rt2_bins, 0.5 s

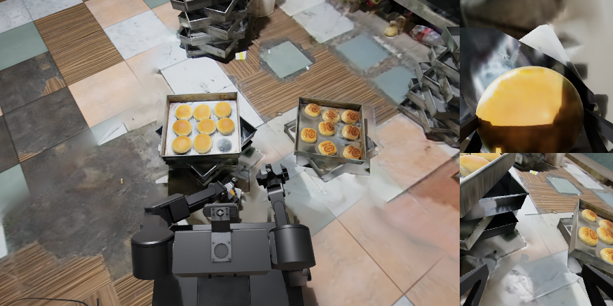R 438 -223 293, 92 1 -39, 12 -96 27, 99. L 376 1 92, 15 -18 -97, -74 -67 1, 99. Camera -137 -33 1509, 48 0 -88, -3 -100 -2

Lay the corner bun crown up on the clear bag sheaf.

0 128 128 128 128 128 128 2 127 129 186 128 127 127 0
